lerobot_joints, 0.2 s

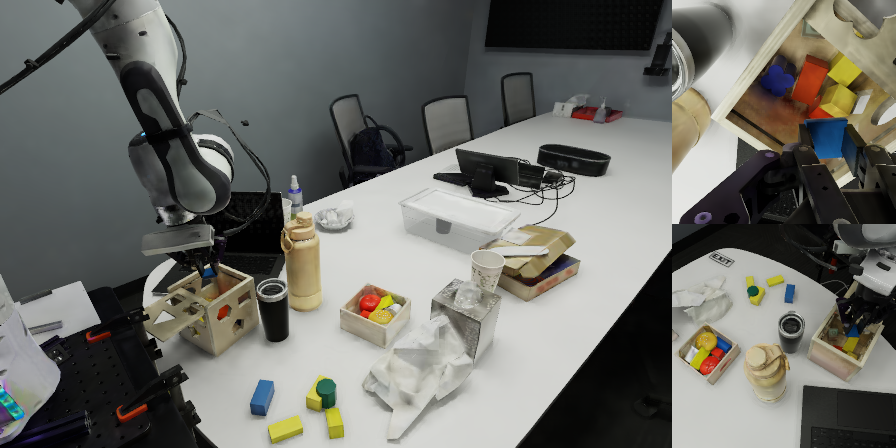R joints 26 24 -14 -137 -132 188 92, 383 155 172, 22 8 -97, -79 60 -13, 28. Camera 116 -632 675, 57 69 -45, 76 -65 -2
{"j1.pos": 26.1, "j2.pos": 24.4, "j3.pos": -14.3, "j4.pos": -137.2, "j5.pos": -131.7, "j6.pos": 188.1, "j7.pos": 91.5, "grip.pos": 32}

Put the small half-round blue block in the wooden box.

{"j1.pos": 16.9, "j2.pos": 30.0, "j3.pos": -5.7, "j4.pos": -134.3, "j5.pos": -132.6, "j6.pos": 183.8, "j7.pos": 91.9, "grip.pos": 0}
